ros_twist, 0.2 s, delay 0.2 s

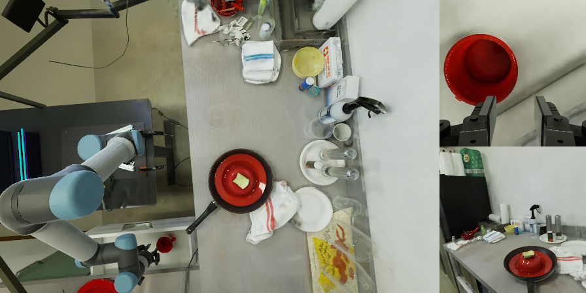R 173 -517 -14, 0 -1 -100, -85 53 -1, 30. Camera 555 -81 1046, 0 6 -100, 100 -7 0

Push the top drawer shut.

twist: {linear: {x: -0.048, y: 0.159, z: 0.119}, angular: {x: -0.15, y: -0.08, z: -0.57}}
gripper: {position: 0.030}
